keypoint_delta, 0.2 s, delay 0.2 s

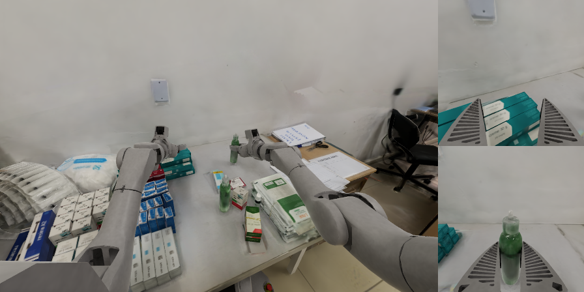R 101 492 835, -39 41 82, 90 1 43, 43. L -217 447 749, -1 43 90, 100 0 1, 119. Base. Camera 613, 1 51 86, 100 -2 0

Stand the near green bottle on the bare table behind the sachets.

R500517500504499502496499498 L500500500500500500500500500 B500500500
